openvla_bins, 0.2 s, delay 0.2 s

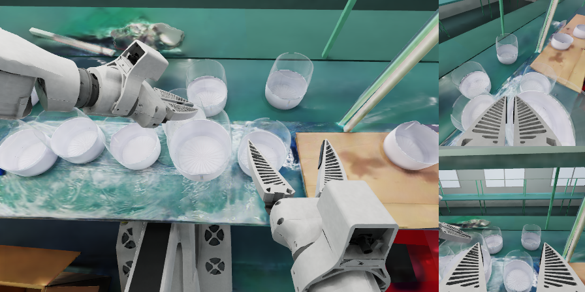R 116 1 375, -1 -67 75, 100 0 1, 119. L -70 -90 533, 53 -2 85, 61 70 -37, 13. Base. Camera 747, -1 -46 -89

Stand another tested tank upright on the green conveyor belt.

128 128 128 128 128 128 252 128 126 125 129 128 129 0 128 128 128
